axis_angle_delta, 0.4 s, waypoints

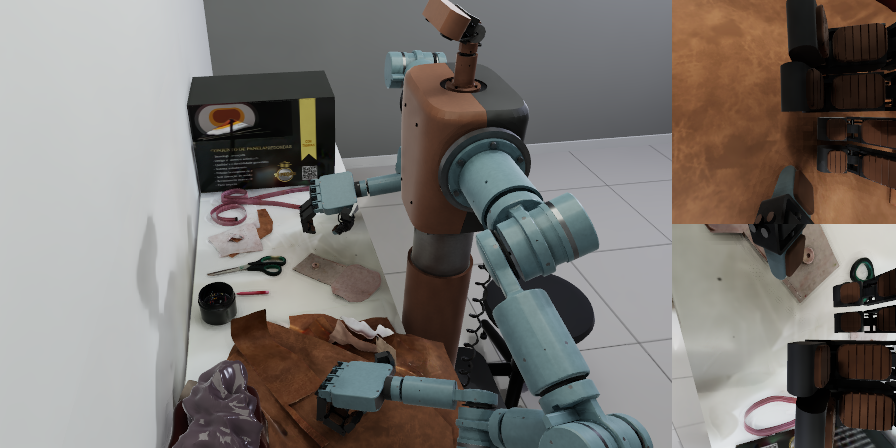R 265 -198 104, -9 -25 -96, -91 40 -2, 48, tips -73 -71 110, -82 -128 117, -60 -142 115, -14 -81 61, 5 -92 53. L 261 339 35, -10 18 -98, 99 -8 -11, 20, tips -71 83 100, -70 110 106, -48 122 106, -12 83 62, 8 92 53. Camera 356 1006 943, -8 -82 -56, -99 10 0

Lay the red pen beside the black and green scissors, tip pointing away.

right position: 0.2 0.3 0.2; rotation: 0.64 -0.56 0.53 0.2; gripper: 5.0; thumb: 0.0 0.0 0.0; index: 0.0 0.1 0.0; middle: 0.0 0.1 0.0; ring: 0.0 0.0 0.0; little: 0.0 0.0 0.0
left position: 0.0 0.0 -0.2; rotation: -0.98 0.08 -0.20 0.2; gripper: 2.0; thumb: 0.0 0.0 0.0; index: 0.0 0.0 0.0; middle: 0.0 0.0 0.0; ring: 0.0 0.0 -0.1; little: 0.0 0.0 0.0
